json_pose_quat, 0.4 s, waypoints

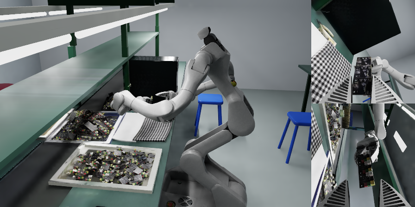R 329 -86 187, 54 83 13, -13 -7 99, 61. L 357 24 202, -22 -94 -25, -48 -12 87, 39. Base. Camera -162 1709 841, 25 -90 -34, -96 -27 0
{"right": {"position": [0.329, -0.086, 0.187], "rotation": [0.240, 0.166, 0.638, 0.712], "gripper": 0.061}, "left": {"position": [0.357, 0.024, 0.202], "rotation": [0.609, 0.744, -0.265, 0.067], "gripper": 0.039}, "base": [0.000, 0.000, 0.000]}

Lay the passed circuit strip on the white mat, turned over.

{"right": {"position": [0.303, -0.083, 0.198], "rotation": [0.279, 0.064, 0.651, 0.703], "gripper": 0.056}, "left": {"position": [0.329, 0.021, 0.206], "rotation": [0.634, 0.733, -0.244, 0.027], "gripper": 0.035}}
